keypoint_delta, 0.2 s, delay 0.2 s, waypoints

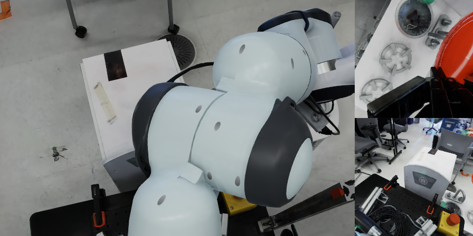R 287 932 459, -27 94 22, -69 -35 63, 3. Camera 910, 0 92 39, 100 0 0

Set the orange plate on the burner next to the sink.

R516588484520498522536501524
